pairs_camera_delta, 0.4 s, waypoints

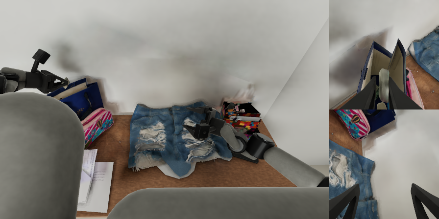R 85 30 610, -83 -26 50, 15 -96 -25, 66. L -411 -112 663, 47 -9 88, 82 41 -40, 15. Base. Camera 687, 0 -70 -71

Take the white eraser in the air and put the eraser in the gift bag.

R: position x=+0 y=+0 z=+0 rotation rx=+0.1 ry=+0.1 rz=+0.0 grip=+1 | L: position x=+0 y=+1 z=+1 grip=+39 | base forward=+0 left=+0 turn_left=+0.0
